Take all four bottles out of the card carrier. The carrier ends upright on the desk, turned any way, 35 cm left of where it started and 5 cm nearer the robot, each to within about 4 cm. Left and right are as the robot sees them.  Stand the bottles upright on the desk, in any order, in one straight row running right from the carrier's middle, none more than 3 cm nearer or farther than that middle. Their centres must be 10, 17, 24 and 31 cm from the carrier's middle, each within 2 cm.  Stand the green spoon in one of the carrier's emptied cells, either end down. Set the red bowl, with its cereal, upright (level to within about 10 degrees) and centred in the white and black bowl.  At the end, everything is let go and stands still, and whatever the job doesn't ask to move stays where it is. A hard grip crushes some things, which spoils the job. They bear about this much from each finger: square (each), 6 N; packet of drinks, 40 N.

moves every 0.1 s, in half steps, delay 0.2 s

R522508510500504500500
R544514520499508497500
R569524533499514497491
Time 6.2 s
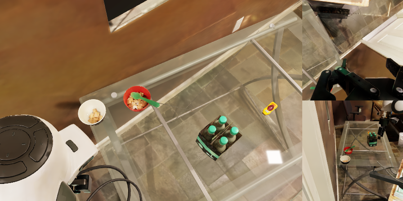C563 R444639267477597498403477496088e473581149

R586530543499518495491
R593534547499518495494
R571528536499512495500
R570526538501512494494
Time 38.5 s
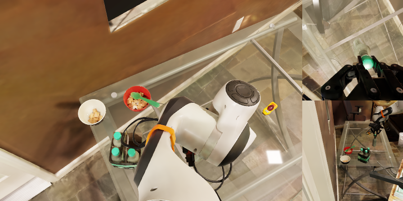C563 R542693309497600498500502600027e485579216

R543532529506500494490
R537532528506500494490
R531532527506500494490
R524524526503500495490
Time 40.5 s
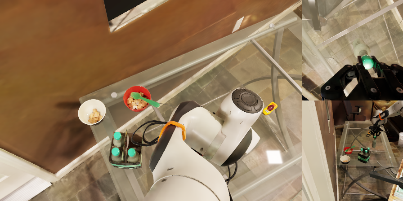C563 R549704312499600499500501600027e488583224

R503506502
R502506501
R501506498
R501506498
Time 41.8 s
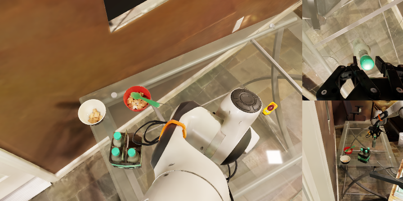C563 R550706313500600499500501600047e489584226

R496490495
R496492495
R494494494
R494498494
R493476492
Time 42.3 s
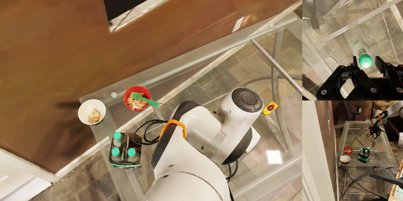C563 R551705313500600500500500600047e489584225

R493452492
R491426492
R490408494
R469420494
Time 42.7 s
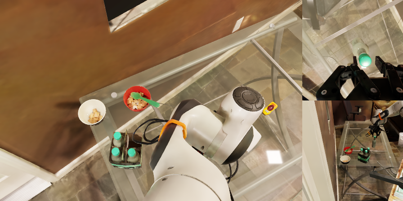C563 R550702313499600500500500600047e488583223

R448442493
R423470493
R406492487
R397504482
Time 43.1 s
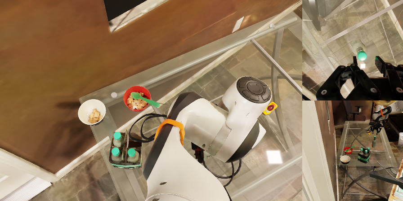C563 R546690312499600501499499600047e485579217

R396506480
R398504481
R402502483
R429500487
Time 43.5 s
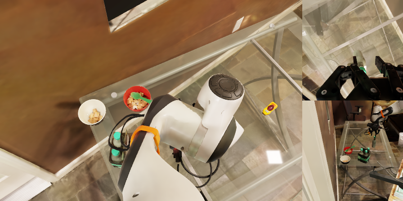C563 R531689311498600499499501600047e482577212

R431502488502504497500
R428502489502504497500
R416504489502504497500
R433502492
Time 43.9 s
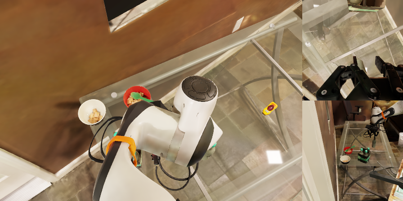C563 R518689309498600498499502600047e478575207

R429502491505502496500
R426502492505502496500
R415502491
R432502493
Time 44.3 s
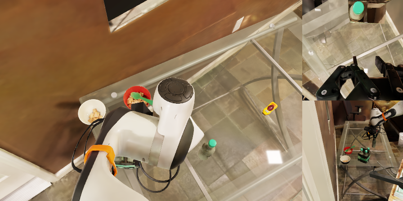C563 R507689308498600498499502600047e476574204

R432502493504502498505
R437502494504504498505
R438502495
R442502497
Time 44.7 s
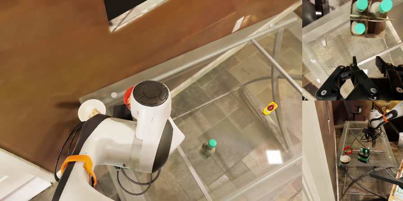C563 R496689307499600498499502600051e474573200

R455502497
R463502500
R470502499
R474502501
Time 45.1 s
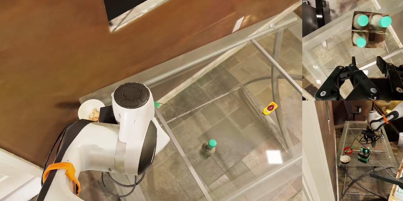C563 R487689305499600498499502600052e473572198

R476502502
R477502503
R479502504
R479502504
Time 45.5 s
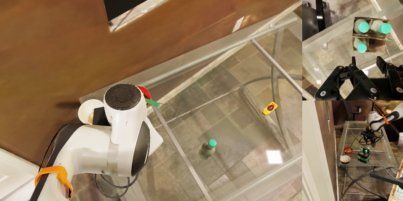C563 R483689305499600498500502600052e472572197

R484502504
R488502505
R493502505
R495502504
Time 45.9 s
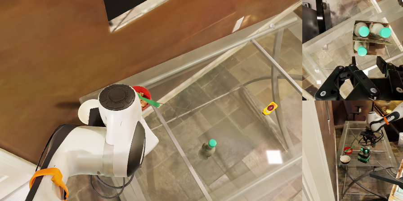C563 R481689304499600498500502600052e472572197

R498502503
hold
hold
hold
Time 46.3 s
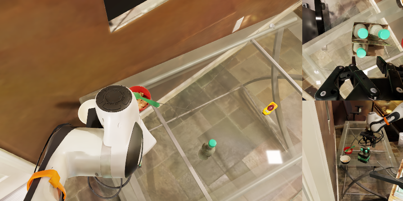C563 R480689305500600499500501600052e472572196

hold
hold
hold
R500516496
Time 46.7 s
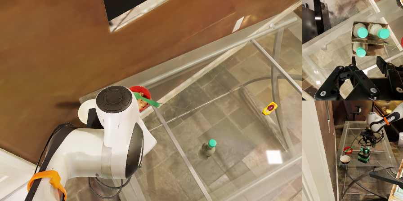C563 R480689305500600500501500600052e472572196

R501530491
R501544491
R501552494
R501542498
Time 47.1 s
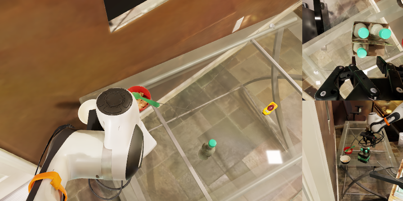C563 R480691304500600500501500600052e472572196

R502540504
R502538508
R502536508
R502530508
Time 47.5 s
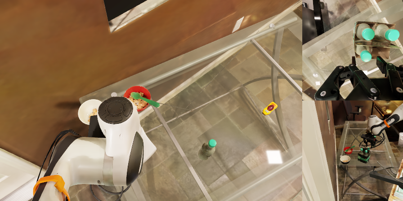C563 R480696303500600500501500600052e472572198

R500528507
R500526507
R501528505
R501528505
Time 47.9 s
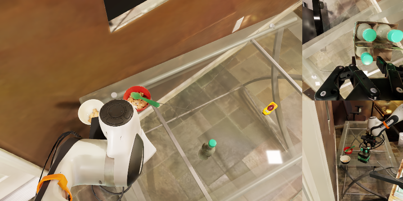C563 R480700303500600500501500600052e472573200

R501528505
R503524506
R502518508
R502512508
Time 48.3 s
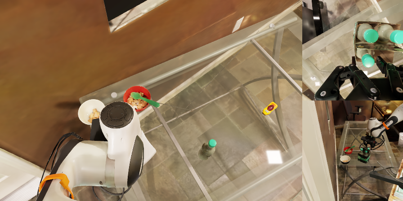C563 R480702303500600500501500600052e472573201

R502510508
R502508508
R502508508
R503508506
R502506508
